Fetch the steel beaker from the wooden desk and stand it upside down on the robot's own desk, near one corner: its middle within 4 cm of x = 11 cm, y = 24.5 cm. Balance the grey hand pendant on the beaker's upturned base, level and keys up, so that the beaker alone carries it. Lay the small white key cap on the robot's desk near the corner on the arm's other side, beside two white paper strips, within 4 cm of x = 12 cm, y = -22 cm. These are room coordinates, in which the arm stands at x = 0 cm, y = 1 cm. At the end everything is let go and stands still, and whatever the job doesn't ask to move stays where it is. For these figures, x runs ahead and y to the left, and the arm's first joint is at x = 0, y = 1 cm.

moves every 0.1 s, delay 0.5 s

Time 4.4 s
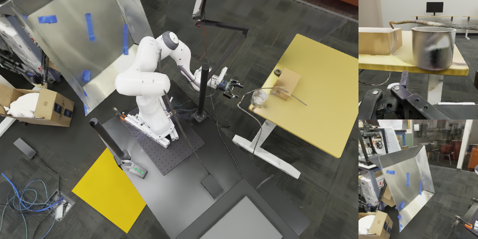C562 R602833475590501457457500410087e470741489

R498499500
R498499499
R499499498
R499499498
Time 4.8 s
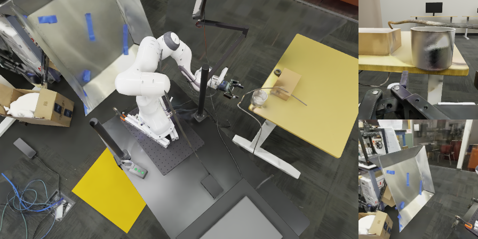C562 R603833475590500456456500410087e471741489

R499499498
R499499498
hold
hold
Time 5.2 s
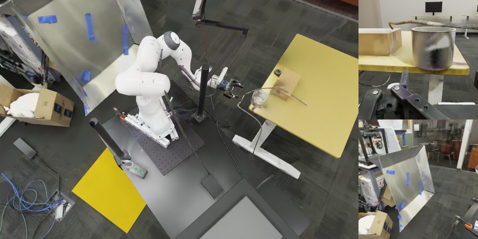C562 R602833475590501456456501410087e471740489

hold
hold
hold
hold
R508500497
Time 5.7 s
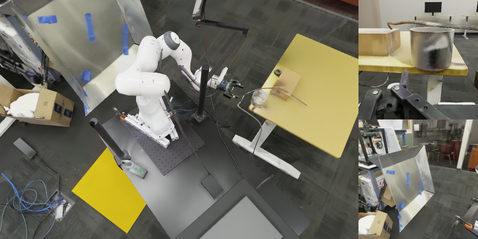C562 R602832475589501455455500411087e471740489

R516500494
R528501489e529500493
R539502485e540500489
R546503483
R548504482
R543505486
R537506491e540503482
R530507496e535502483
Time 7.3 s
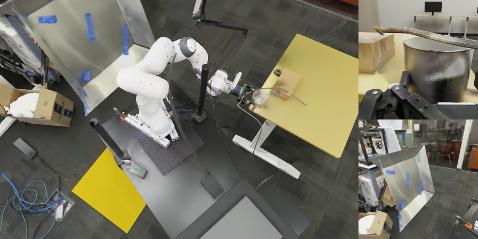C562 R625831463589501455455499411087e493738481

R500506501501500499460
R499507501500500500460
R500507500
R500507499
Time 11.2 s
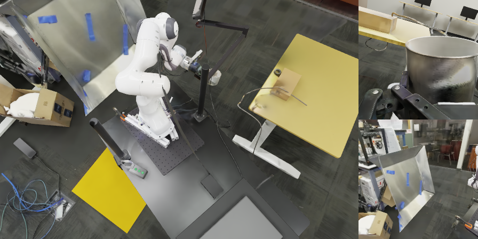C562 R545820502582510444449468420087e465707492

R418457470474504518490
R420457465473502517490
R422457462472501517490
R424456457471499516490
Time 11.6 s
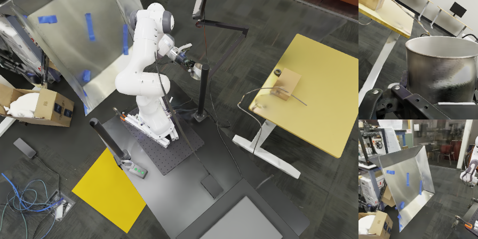C562 R519810504575516436454443432087e459696490

R426456453471498516490e465473484
R428457450470497515490e464473482
R429458448470496515490
R429460446470496515490
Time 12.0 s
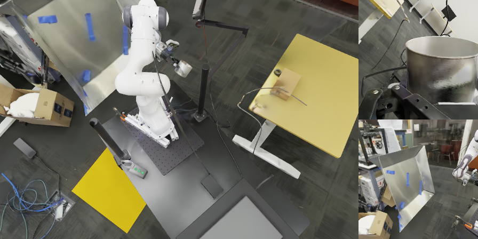C562 R493800500571514431466421449087e452689488

R431462445470496516490
R432465444470497517490
R433467444470498517490
R434470443470499518490
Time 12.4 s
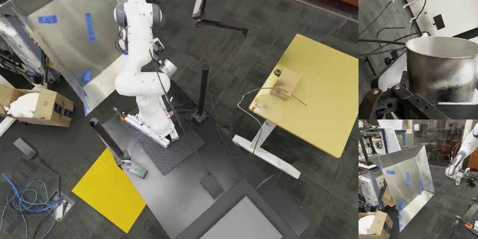C562 R469789491571508430483406472087e445684485

R434474442470499519490
R435478440470499520490e471495487
R435482439469500521490e470499488
R436487438469500521490
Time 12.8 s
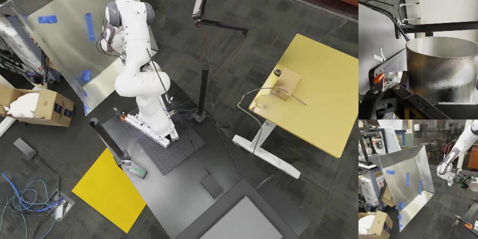C562 R445781479574504433503400498087e437680482

R437491439468501521490
R438497440468502522490
R439503441468504522490
R442510439468505523490
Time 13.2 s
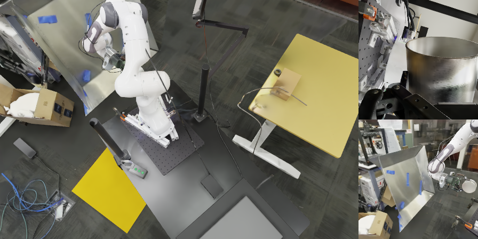C562 R422775466575505433527407524087e431680480

R443516436469505523490
R448523430469505522490
R453528425468504522490
R465536419468503520490
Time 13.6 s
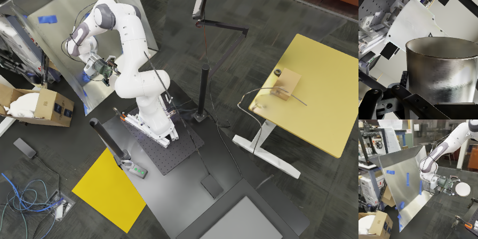C562 R402771450575506434548426547087e424682479

R476543415469502519490e470551500
R493547418473501514490e473548499
R506548422477501511490
R518545433482500507490
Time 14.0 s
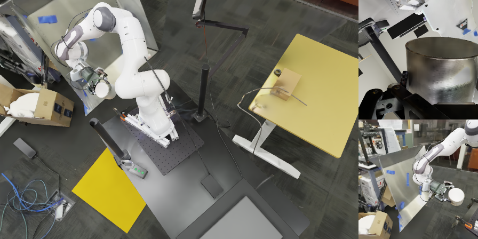C562 R385775435571508431565456562087e419691481

R527544443485499505490
R528542458489499502490
R526541467492499500490
R520536476495500499490
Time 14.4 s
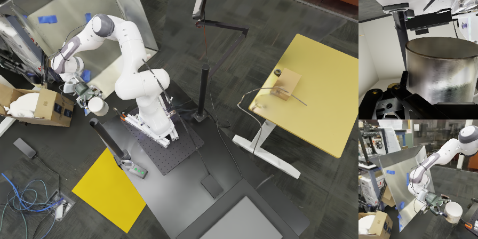C562 R377788414570506429571487569087e413703482

R516532482497499499490
R513526486
R511523488
R511519488498498498490
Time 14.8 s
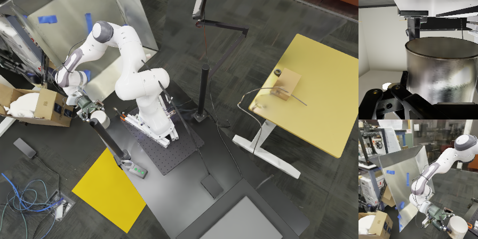C562 R381799402570502429571499570087e411713482

R512517488498498498490
R513515488498498498490
R513513488498498497490
R513511488498498497490e486500490
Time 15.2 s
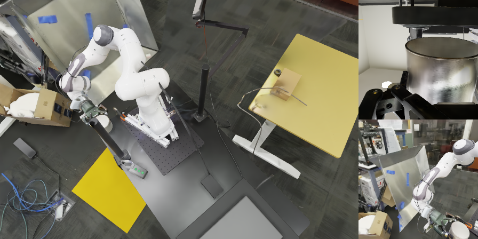C562 R382805401569502428572500569087e410718482

R514510488498498497490e486499490
R514509487498498497490
R513507487498498497490
R510504488
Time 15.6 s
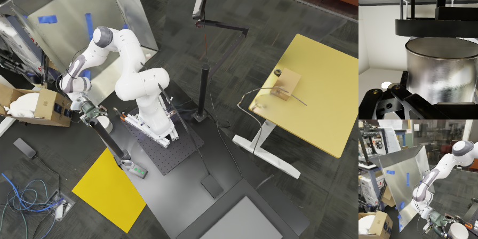C562 R382807401569502428572501569087e409720481

R506502491
R503501496
hold
R501499502
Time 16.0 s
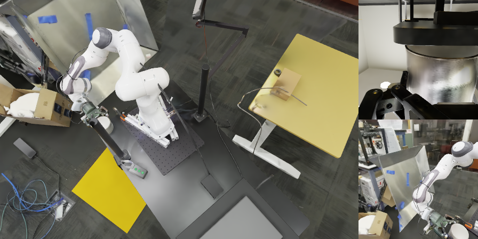C562 R383809400571501429571500571087e407720480

R501499503
R501499502
R501499502
R502499501
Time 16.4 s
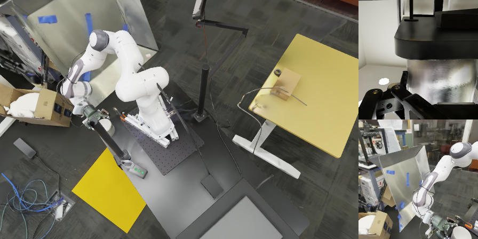C562 R385810397571498430570500571087e405721479

R502499500
R502499500
hold
R501499500500500500514
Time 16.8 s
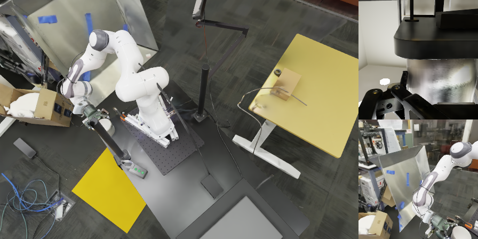C562 R384810397571499429571500571087e405720479

hold
R500499501
hold
hold
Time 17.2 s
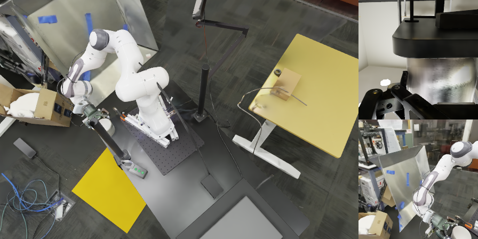C562 R385810398570499429571500570087e405720479

hold
hold
hold
R493500506
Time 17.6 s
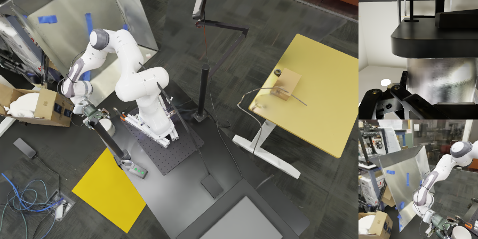C562 R385810398570499429571500570087e406719479

R487499511
R475498523
R466496532
R453488540502495499500
R444482543505491499500
R443469532512483498500e455493458
R446460521518477498500e449483447
R454452512524472498500
R459448508527469499500
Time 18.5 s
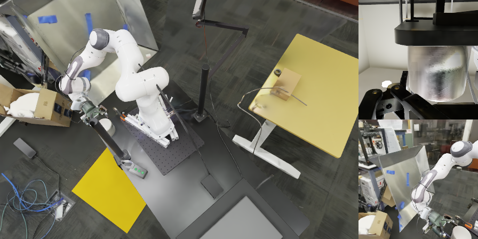C562 R378808406570502428572500570087e404719478

R464445508528469499500
R466444510529471500500
R469442511530474500500
R471440510530476501500
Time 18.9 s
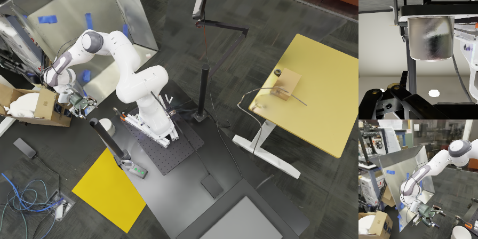C562 R363797415580509441559491580087e394714468

R473435508531477502500
R475431506531478503500
R479425501531480505500
R482420498531481506500
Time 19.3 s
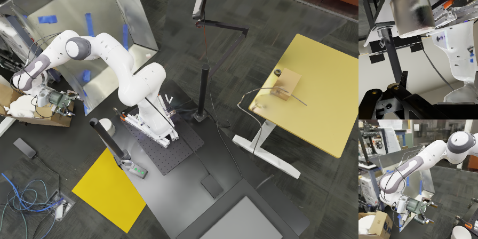C562 R353779415594522474532469589087e383704451

R488416495530484508500
R493414493529487510500
R501414489527491512500
R506415488525494514500
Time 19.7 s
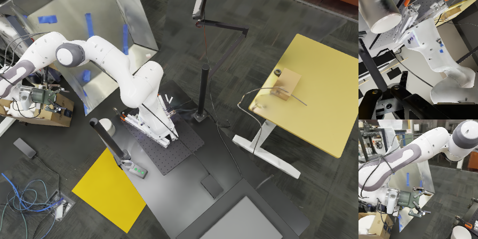C562 R346758416596529505512444582087e379694435

R513416486523497515500
R518418485521499516500
R524420483519501517500e536455479
R528423480517503518500e538457480
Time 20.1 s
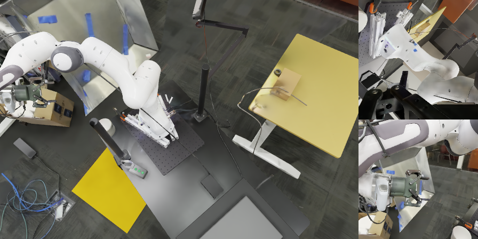C562 R343731412590532530505425566087e381683422

R534426475518504519500
R538428472519506520500
R541435466521507522500
R543441461523507523500
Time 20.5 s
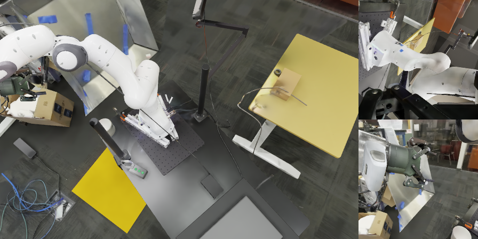C562 R347705406582540541516415550087e389669414

R543454457526508523500
R542464455528508523500
R538479455529509522500
R536490456530510522500
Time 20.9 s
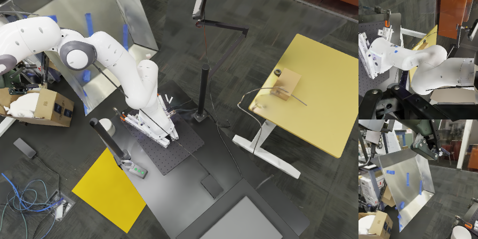C562 R358682396573549548535413534087e401657406

R533502457531511520500
R532509458532511519500
R531517458533511519500
R529523458534511518500
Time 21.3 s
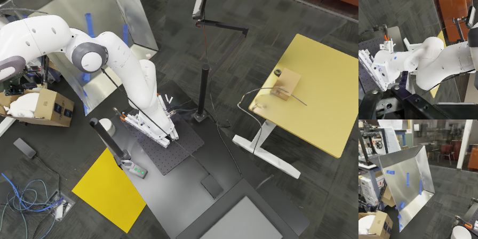C562 R373667379561551560560420507087e411651397

R528529457534511518500
R526534457535512517500
R525539457535512517500
R525541456536512517500
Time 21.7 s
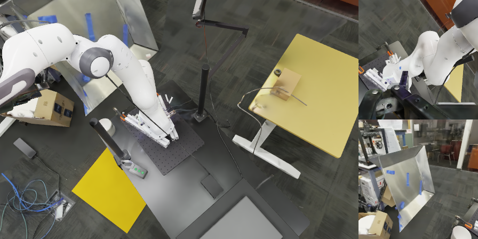C562 R382668366557546569573434483087e415651390

R527545456535511519500
R529548455535510520500
R532553455533510523500
R535557454532509525500
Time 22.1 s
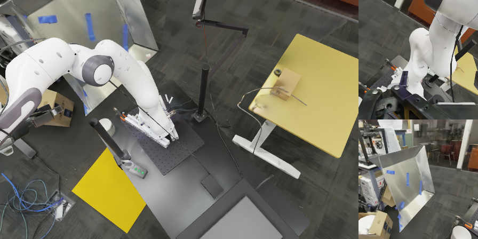C562 R392677353557532576580457459087e415654382

R539562457530508528500
R543566459528507529500
R547570465525506532500
R549572469522505533500
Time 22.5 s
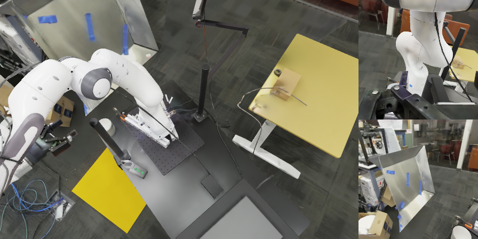C562 R401690340560517578580487442087e414660373

R551574478518502535500
R553575484514500536500
R554575493510498537500
R553574501506495538500
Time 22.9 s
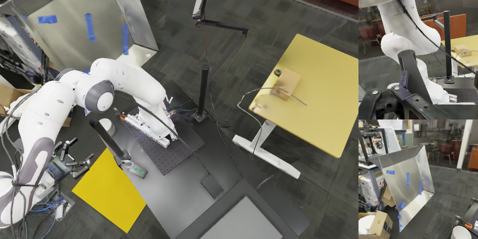C562 R414708328561512578575523438087e416665364

R548573510501495540500
R543571516497495540500
R534568519493499540500
R527567520489503538500
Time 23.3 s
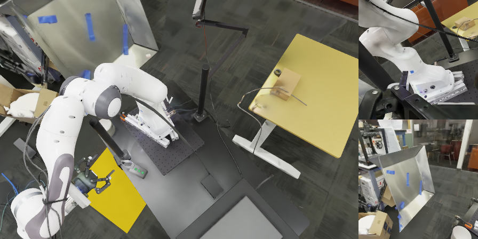C562 R429731321557520580562554443087e423665359

R516563520485507536500
R509560520482510533500
R501554519479514530500
R497549518477516528500
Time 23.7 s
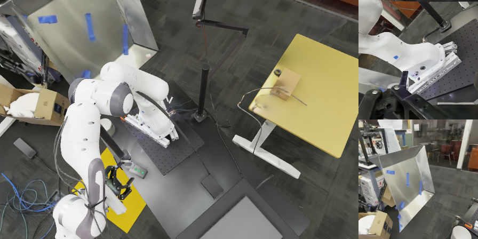C562 R444753321541539582541572445087e433661360

R492544517476517526500
R489540517475518524500
R486536516474518521500
R484533515473519519500
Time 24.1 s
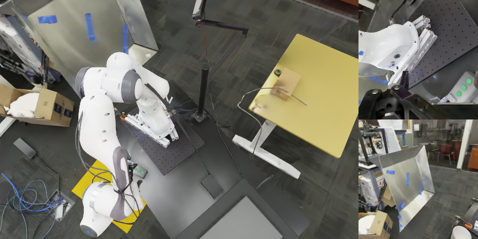C562 R450773323531564570513570430087e440653368

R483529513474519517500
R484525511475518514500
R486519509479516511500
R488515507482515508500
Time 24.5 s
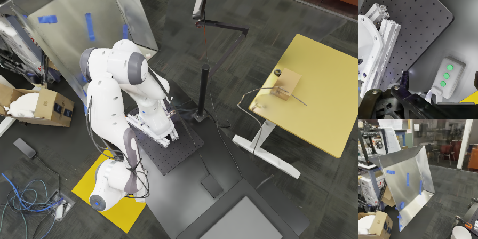C562 R447787325523586546486549414087e445645380

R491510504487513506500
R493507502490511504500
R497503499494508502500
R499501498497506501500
